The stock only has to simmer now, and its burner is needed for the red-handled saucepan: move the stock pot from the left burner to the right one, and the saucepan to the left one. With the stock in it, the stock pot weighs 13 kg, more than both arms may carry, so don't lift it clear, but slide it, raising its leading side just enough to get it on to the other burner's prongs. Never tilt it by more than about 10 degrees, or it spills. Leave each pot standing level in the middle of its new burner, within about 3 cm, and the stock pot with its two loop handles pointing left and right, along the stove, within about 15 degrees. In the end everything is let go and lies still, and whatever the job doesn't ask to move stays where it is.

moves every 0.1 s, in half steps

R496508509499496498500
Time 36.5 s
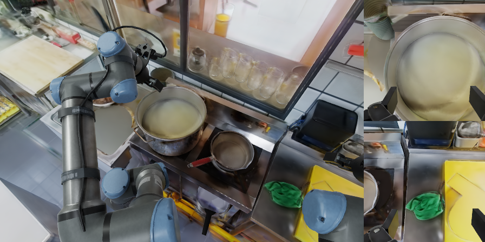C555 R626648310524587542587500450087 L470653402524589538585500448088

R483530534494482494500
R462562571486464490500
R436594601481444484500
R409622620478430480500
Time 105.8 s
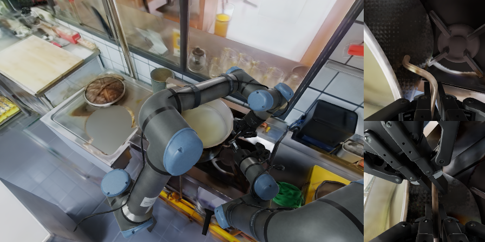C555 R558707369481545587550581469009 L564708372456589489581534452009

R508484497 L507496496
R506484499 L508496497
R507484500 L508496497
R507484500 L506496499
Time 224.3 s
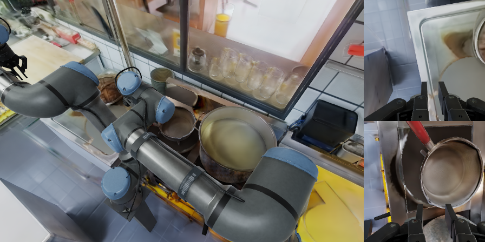C555 R474683382517595526552469580029 L305668434500600500567500575016

hold
hold
hold
hold
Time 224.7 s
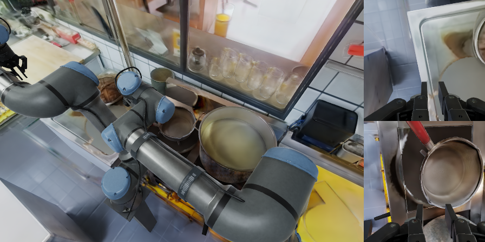C555 R474683382517595526552469580029 L305668434500600500567500575016

done
